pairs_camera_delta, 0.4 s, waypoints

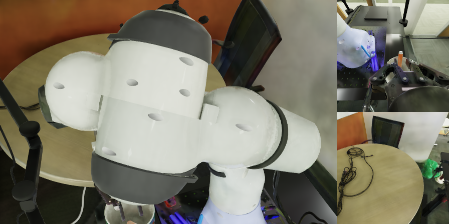R -84 232 875, 23 97 -7, -94 20 -26, 38. Camera 936, 1 -75 -66

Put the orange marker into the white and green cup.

position x=-8 y=-46 z=-6 rotation rx=+0.3 ry=+0.1 rz=+0.2 grip=+1
